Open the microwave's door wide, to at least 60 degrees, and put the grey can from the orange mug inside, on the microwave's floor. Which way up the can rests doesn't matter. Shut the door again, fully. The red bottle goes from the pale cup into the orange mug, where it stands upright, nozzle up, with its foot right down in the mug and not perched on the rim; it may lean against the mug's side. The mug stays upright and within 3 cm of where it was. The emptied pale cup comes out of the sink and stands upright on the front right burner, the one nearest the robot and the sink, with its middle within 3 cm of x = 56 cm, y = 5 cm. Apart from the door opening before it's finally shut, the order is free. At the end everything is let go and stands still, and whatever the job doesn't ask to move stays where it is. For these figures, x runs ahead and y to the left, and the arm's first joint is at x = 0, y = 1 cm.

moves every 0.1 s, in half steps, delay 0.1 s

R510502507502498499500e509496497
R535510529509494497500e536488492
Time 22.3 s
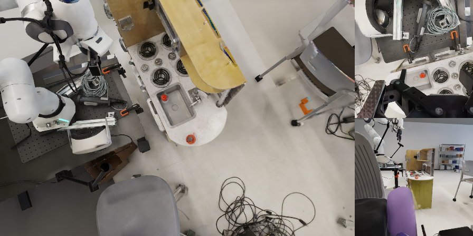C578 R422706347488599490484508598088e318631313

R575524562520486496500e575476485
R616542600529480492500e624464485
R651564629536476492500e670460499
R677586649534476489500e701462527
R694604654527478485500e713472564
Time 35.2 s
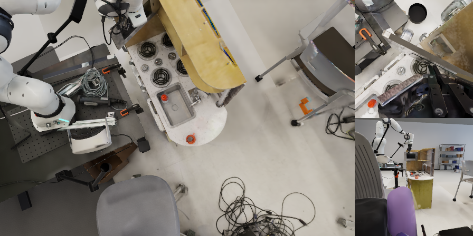C578 R438744419472593522527486595005e367630345

R505508518507504498500
R505508518507504498500
R505508518507504498491
R505508518507504498486
R504510514505504497487
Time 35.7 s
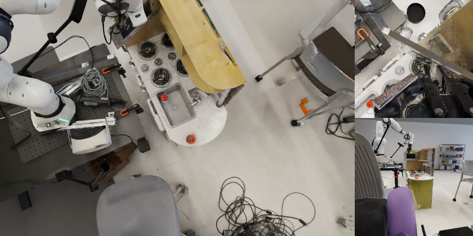C578 R439744420472593523528485595012e367630345

R504510507
R504508501
R502506499
R502502499
hold
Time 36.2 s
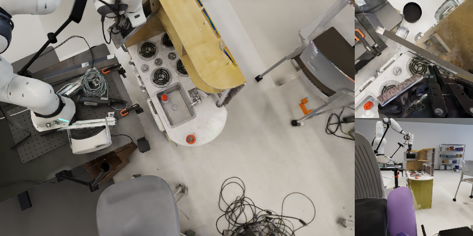C578 R439745421474593525530483594005e367630345

hold
hold
hold
hold
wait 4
R520516460504488493496
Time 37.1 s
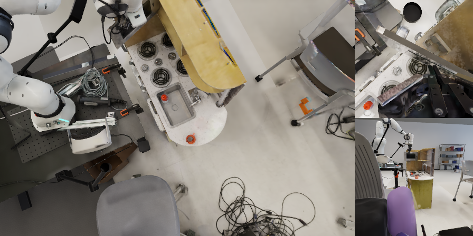C578 R439745421474593525529483594005e367630345

R539530420507478483514
R564544363513462470500
R579552319518450461500
R585546300521442456491
R579534305524440455486
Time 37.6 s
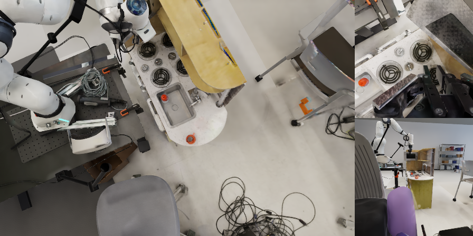C578 R452753403484595526506474596019e369630342

R546512368520456468487
R545512384519460470500
R525504437515474479500
R543514419516470474500
R534514435510478480500
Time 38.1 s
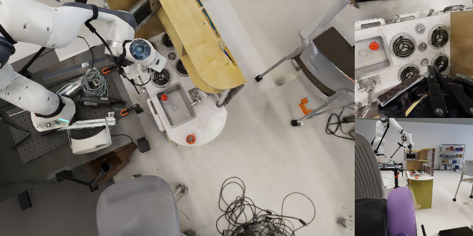C578 R464758376496594534472466590005e372629336

R551532405510474474495
R542530421506482479514
R558544398508478473500
R546536422504482480507
R563552402506480473500
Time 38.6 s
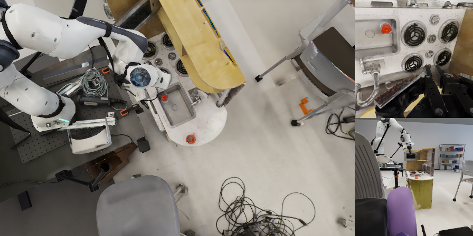C578 R472763359506591542454465582016e377631336

R578566386510476467494
R588588366514474460509
R596606347515476458510
R599618344515480458513
R599622350514482460507
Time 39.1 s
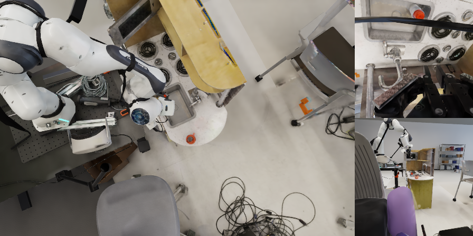C578 R484776334522584550436474572018e393641337

R604622356513482458514
R607620359513480458507
R607618359513480456514
R607614359513480456508
R595610365515482458514
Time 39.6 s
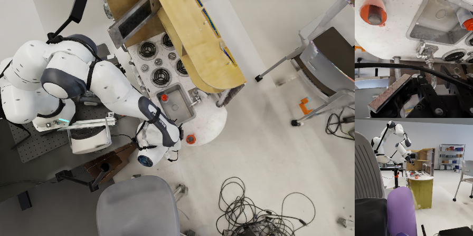C578 R500798304539571559424489564036e417665324

R583604375514482460508
R560586405511484470511
R542570431508488479505
R519542472505492491506
R502518501504496501500
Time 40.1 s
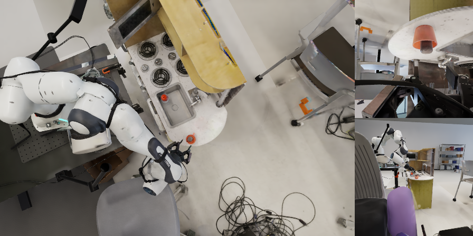C578 R509816281549558566420501559051e426691303

R501500519
R502488521
R503486518
R502486515
R500486513
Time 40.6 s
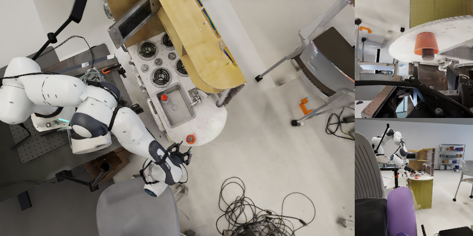C578 R509819280548557566419501559053e426695302

R501486511
R498488506
R497490503
R494494500
R492498500
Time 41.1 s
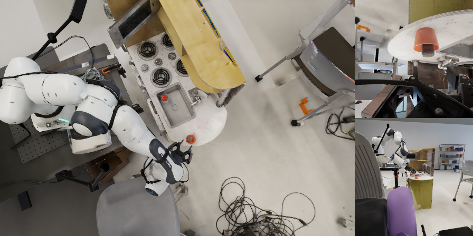C578 R510817282548557567418500558053e426694303

R492502500
R493502502
R496500501
hold
hold
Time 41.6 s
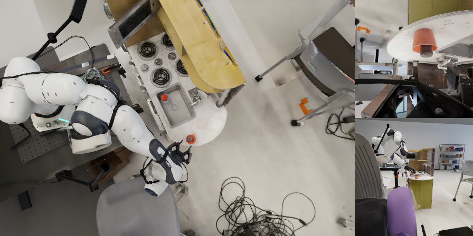C578 R509817282547557567419499558053e426694303

hold
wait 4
R514516515498498499500
R531530530
R540542541
R547554545
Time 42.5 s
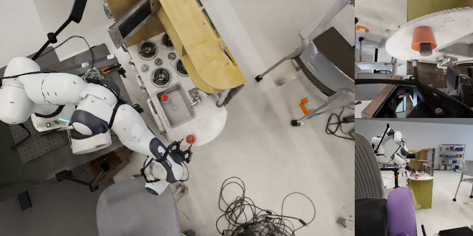C578 R510817284547557568418499557053e427694304

R544556534
R538552520
R534546510
R534542504499506498500
R529534500501506498500
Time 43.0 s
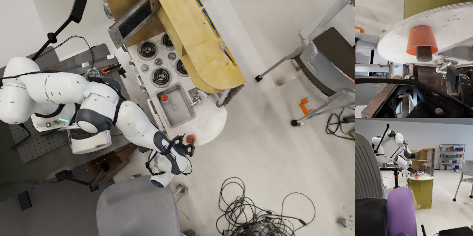C578 R513823292545558568417499556053e428698306

R526530497501506498500
R523526494501506498500
R523522492501506498500
R523520492501506498500
R523518492499506498500
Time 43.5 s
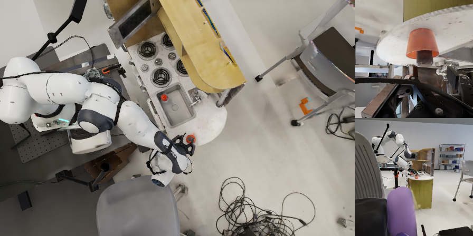C578 R514825292545558568417499556053e428700306

R519518493
R514514496
R507506496
R503500497
R501496496
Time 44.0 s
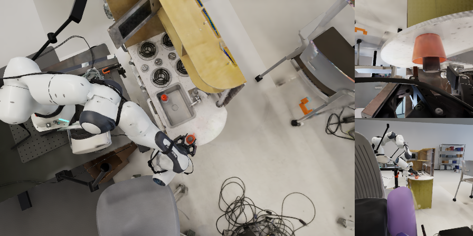C578 R517828292547558567418500557053e428703306

R501494498
R499494502
R499496504
R497496503
R497496503
R498496501
R498496501
R498496501
R498496501500500500460
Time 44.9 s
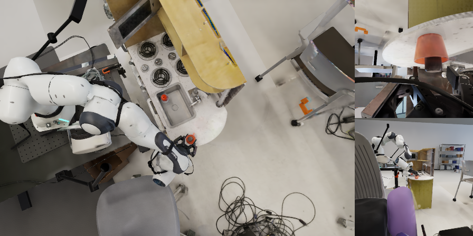C578 R517827291547557567418500558053e428703305

R498496501500500500460
R498496501500500500460
R495498503500500500464
R495498503500500500473
R495500503500500500473
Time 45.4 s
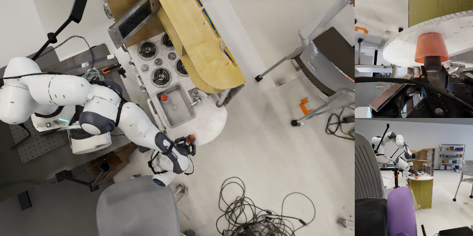C578 R517827291547557567418500558027e428703305

R495500503500500500473
R498500501
hold
hold
hold
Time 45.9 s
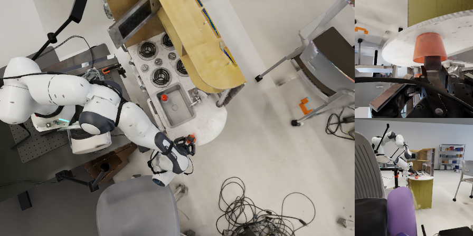C578 R517827291547557567419499558027e428702306

R494464500500500500490
R490428499501500502490
R479382506
R469346512501502504490
R442342554502502507490
R418350592503504509490
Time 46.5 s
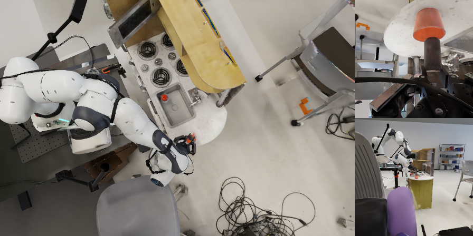C578 R517813292549557566419500559027e426690309

R391384647503504511490
R372414683499502510490
R376424692496502507490
R390418686
R407406671495502496490
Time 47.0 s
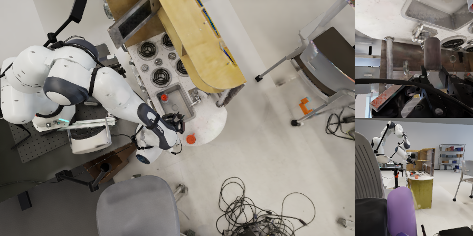C578 R499794321546558567420494560027e415661324

R421396658496502493490
R430390650497504491490
R435390648497504491490
R445390650497504491490
R454390655497504491490
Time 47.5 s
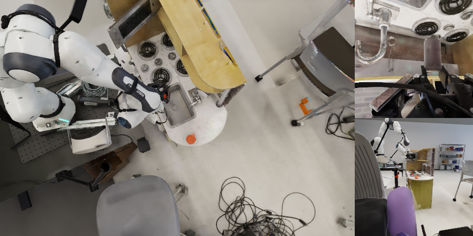C578 R482779356546560566420495560027e396641334

R484394666497504489490
R510398676500502487490
R548412690500502487490
R576428698502502488490
R597452686501502490490
